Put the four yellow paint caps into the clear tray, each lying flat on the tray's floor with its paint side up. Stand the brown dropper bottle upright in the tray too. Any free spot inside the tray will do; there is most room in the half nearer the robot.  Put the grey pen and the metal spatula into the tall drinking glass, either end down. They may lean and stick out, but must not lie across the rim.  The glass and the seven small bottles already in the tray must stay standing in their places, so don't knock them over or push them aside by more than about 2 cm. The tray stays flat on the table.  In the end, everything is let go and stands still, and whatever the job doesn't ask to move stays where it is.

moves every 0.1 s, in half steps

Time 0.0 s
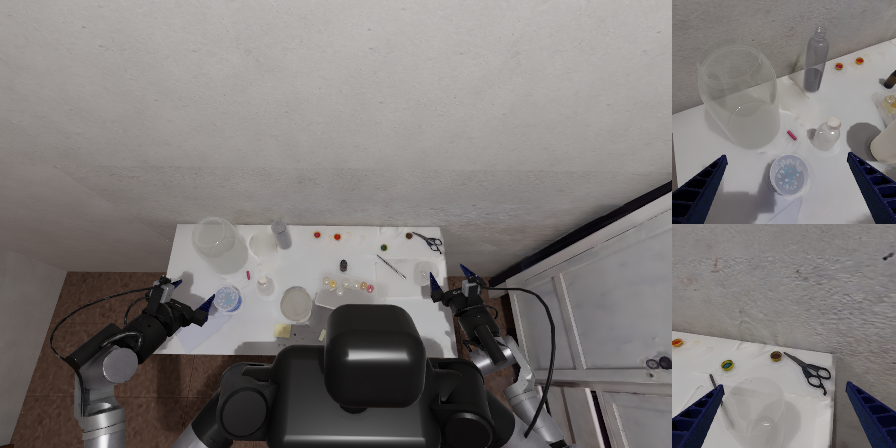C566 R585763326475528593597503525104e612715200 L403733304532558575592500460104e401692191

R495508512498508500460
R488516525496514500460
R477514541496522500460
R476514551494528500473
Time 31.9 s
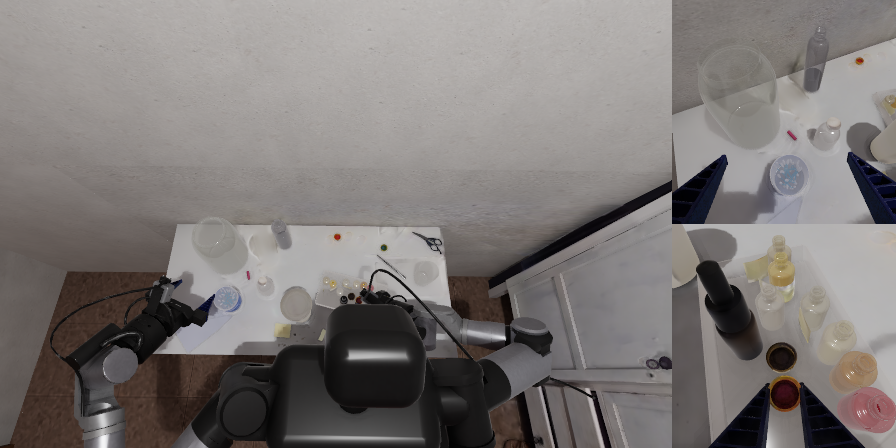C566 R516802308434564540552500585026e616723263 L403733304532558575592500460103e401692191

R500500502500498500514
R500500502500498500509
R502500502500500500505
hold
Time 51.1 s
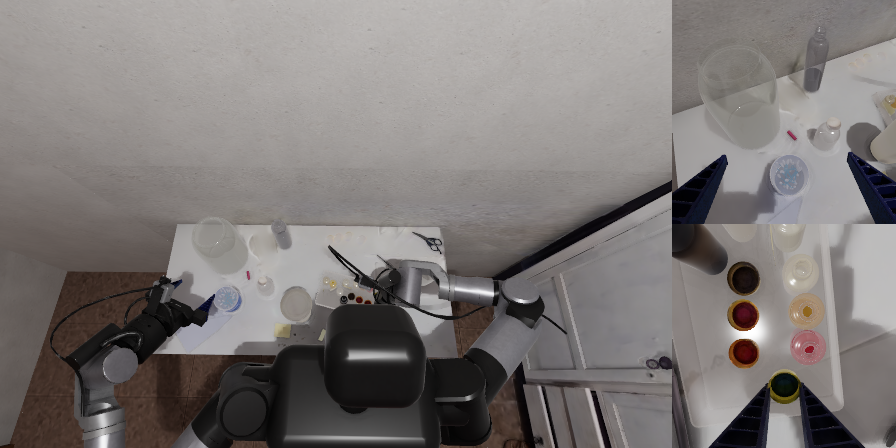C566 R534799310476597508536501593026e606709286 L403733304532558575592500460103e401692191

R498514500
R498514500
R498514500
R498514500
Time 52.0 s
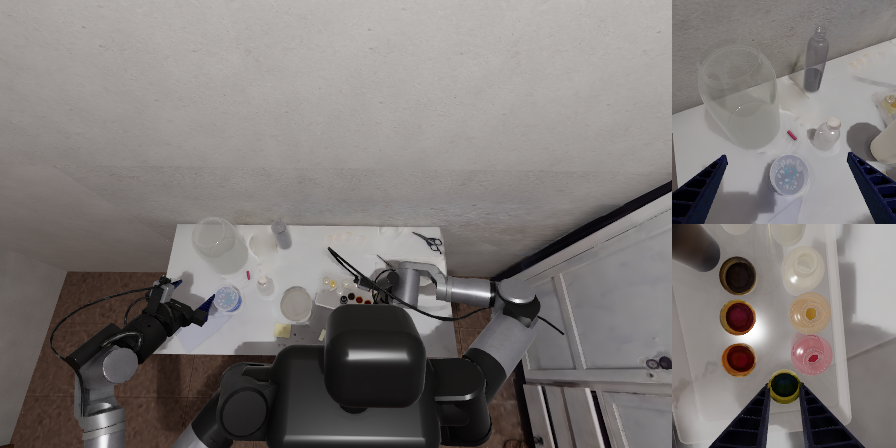C566 R534803310476597508536501593026e605712286 L403733304532558575592500460103e401692191

R498498500500500500514
R498498500500500500509
R500498500500500500505
hold
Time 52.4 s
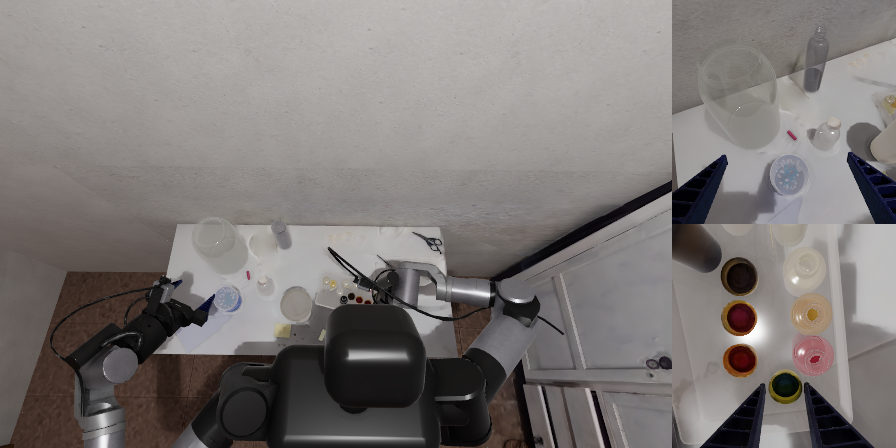C566 R534803310476597508536501593034e605711286 L403733304532558575592500460103e401692191

hold
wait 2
R504476504500502496500
R507452509499506492500
R515436541495512484500
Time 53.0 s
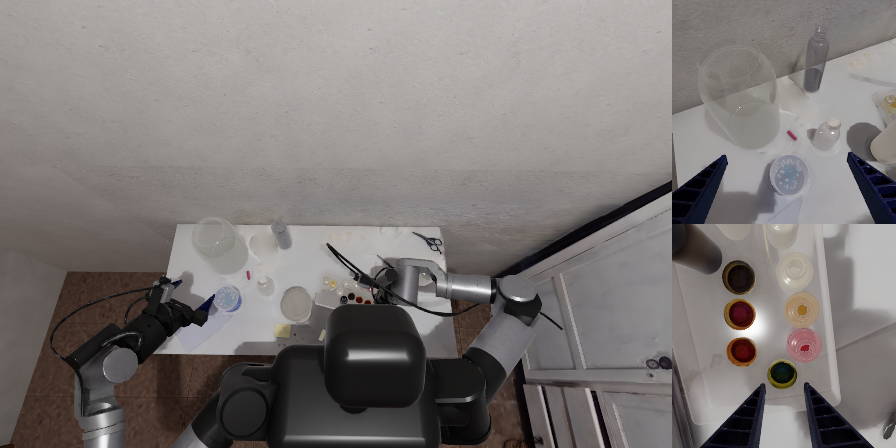C566 R535797311481598507539501592034e604708289 L403733304532558575592500460103e401692191

R525436568492516475500
R518454585495516482500
R512478581497516490500
R513492575497516492500
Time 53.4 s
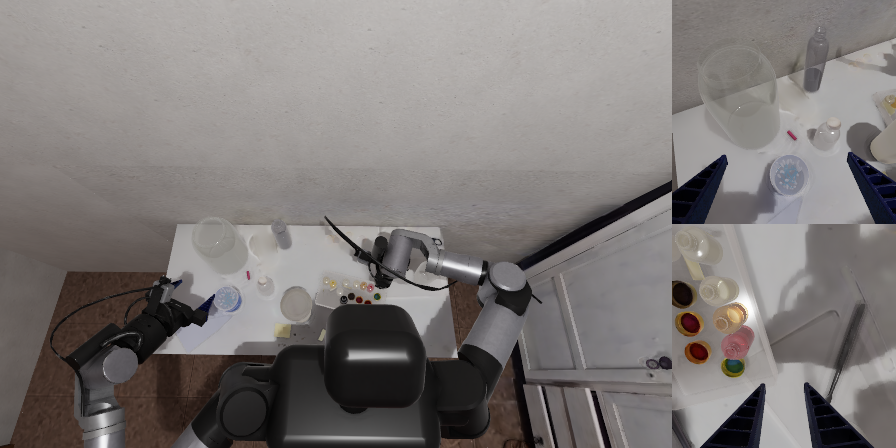C566 R539789326493600504548500587034e596704296 L403733304532558575592500460103e401692191

R507494549498510494500
R505498544498512496500
R505502546496514498500
R507502551498514498500e471512510
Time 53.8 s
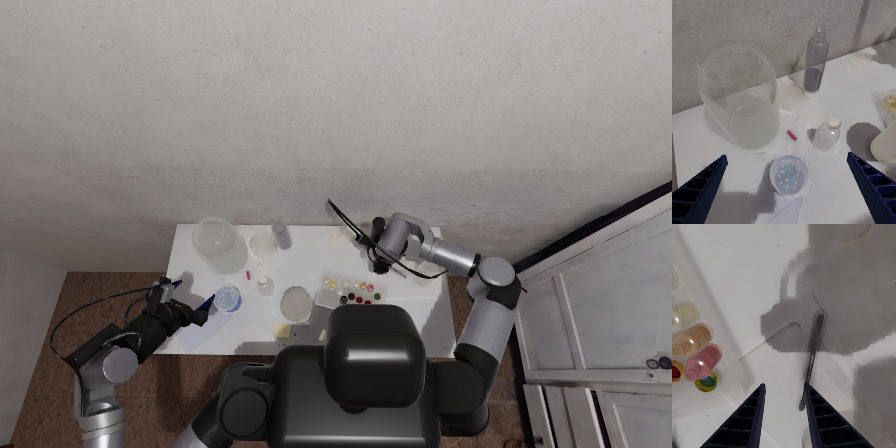C566 R540788336496600502556500583034e590704299 L403733304532558575592500460103e401692191

R503502540500512498500e475514508
R502504530498510498500
R505504520498506498500
R503506516498508498500
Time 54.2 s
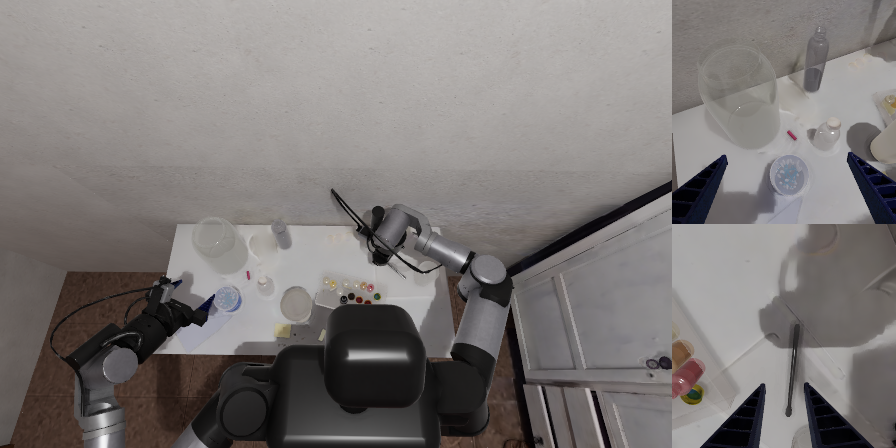C566 R541789342498600502561500580034e586705301 L403733304532558575592500460103e401692191

R501508512498508498500
R501510512498508498500
R501510510498508498500
R501510510498508498500
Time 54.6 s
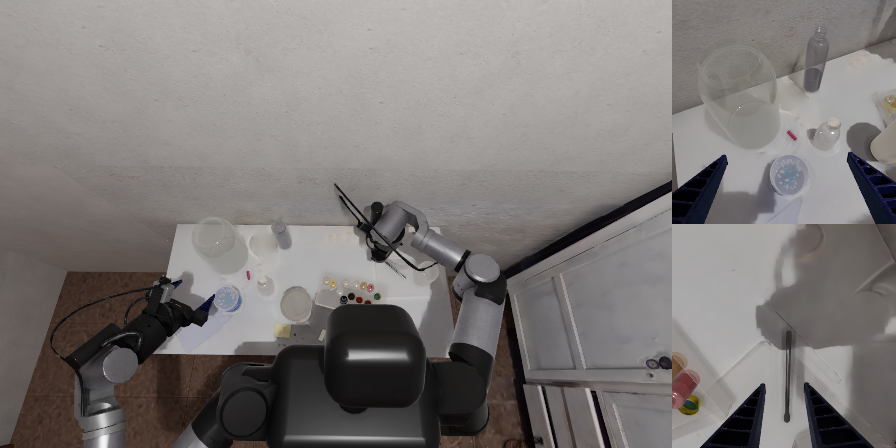C566 R541790344499600501565500576034e583706302 L403733304532558575592500460103e401692191

R503510510498508498500
R504508506
R502504500
hold
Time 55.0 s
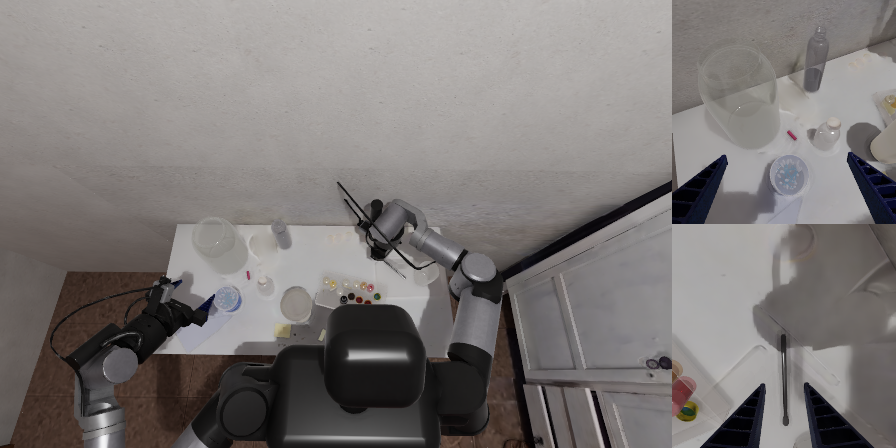C566 R541791345499600500567500574034e581707302 L403733304532558575592500460103e401692191

hold
hold
R500508498500500498489
R500512498500500498489
R500516500500500500494
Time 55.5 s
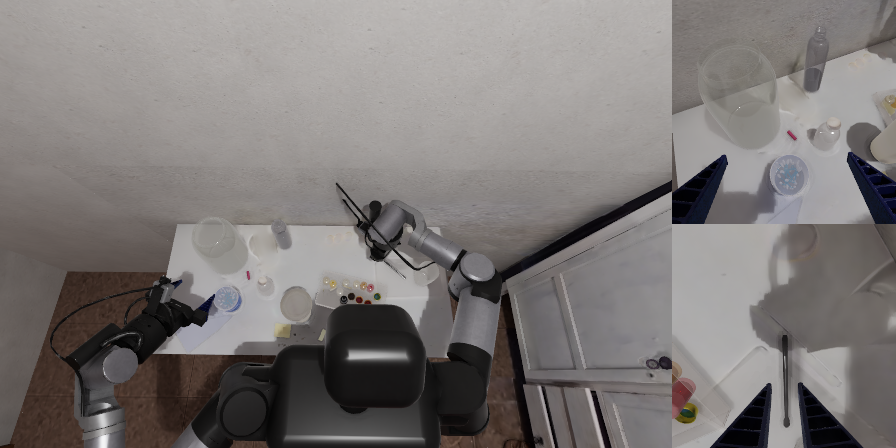C566 R541792345500600500567500574024e581707302 L403733304532558575592500460103e401692191

R502518500
R502518498
R502516498
R502510500
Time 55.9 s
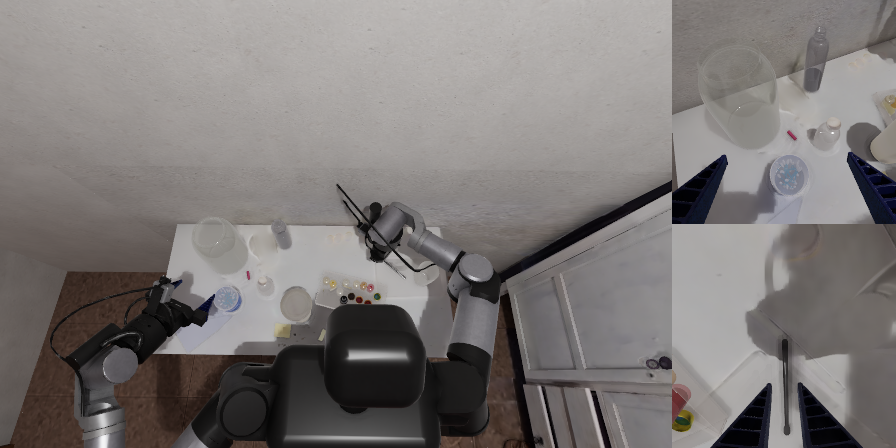C566 R541795345500600500567500574024e581708302 L403733304532558575592500460103e401692191

R502512500
R500514500
R502518498
R502518498
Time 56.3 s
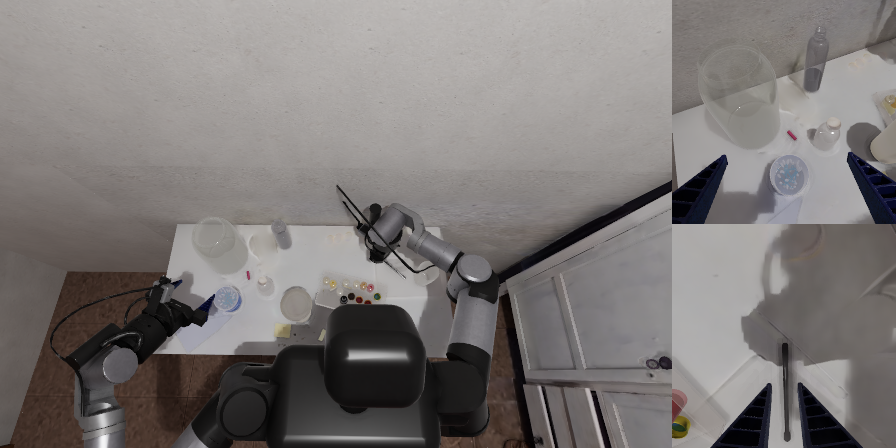C566 R541797345500600500567500574024e580709302 L403733304532558575592500460103e401692191

R502518498
R502516500
R502516500
R502516500
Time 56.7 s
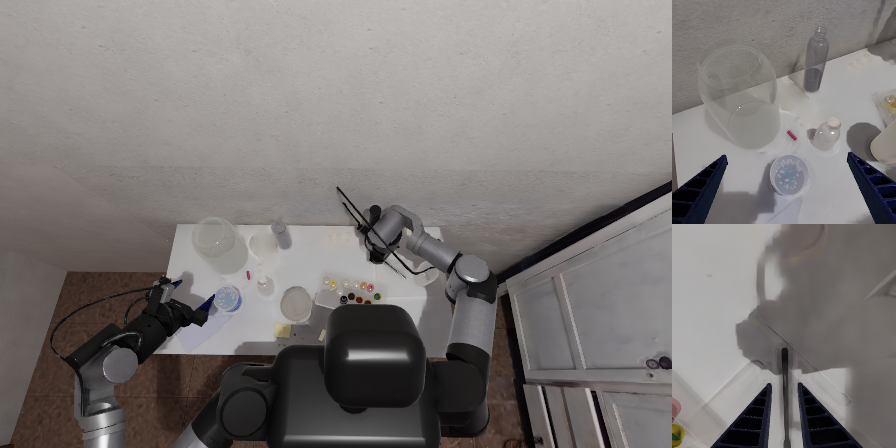C566 R541800345500600500567500574024e579711302 L403733304532558575592500460103e401692191

R502516498
R502516500
R502518500
R502516500
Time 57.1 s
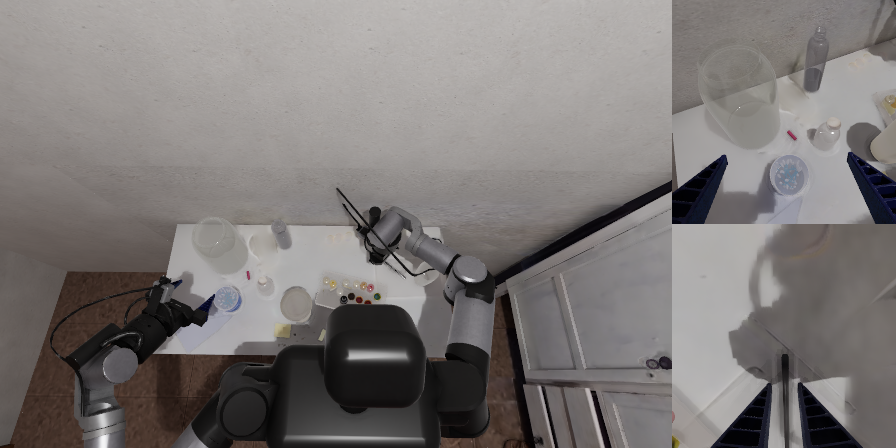C566 R541802345500600500567500574024e579712301 L403733304532558575592500460103e401692191

R502514498
R500512500
R502510500
R500500500
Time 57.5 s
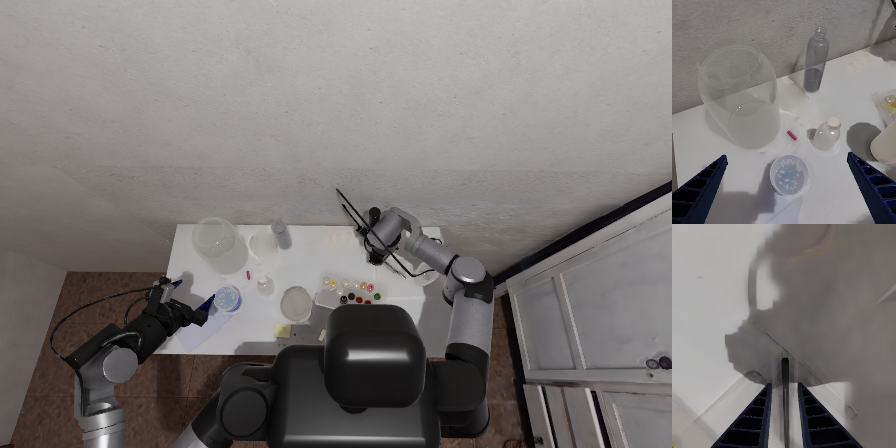C566 R541804345500600500567500574024e578713301 L403733304532558575592500460103e401692191

hold
R500498500
hold
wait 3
R500500500500500500476
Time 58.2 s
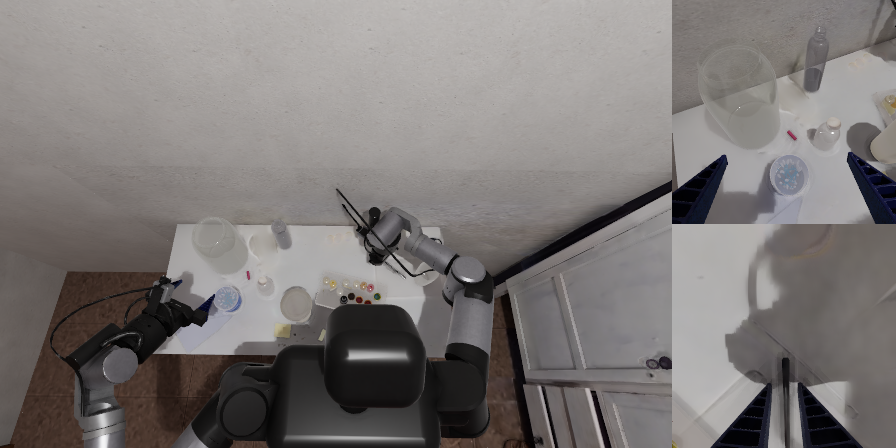C566 R541803345500600500567500574017e578712301 L403733304532558575592500460103e401692191

R502500500500500500476
R502500500500500500489
R500500500500500500494
R500500500500500500494
R500500500500500500494
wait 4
R500480500502502502494
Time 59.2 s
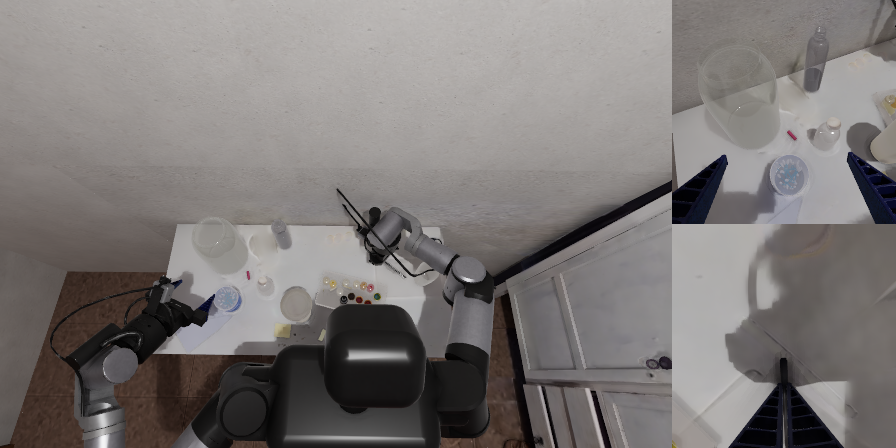C566 R541803345500600500567500574006e580712301 L403733304532558575592500460103e401692191

R500460500504506504494
R504440502513512513494
R506430498519518519494
R515424489523518522494
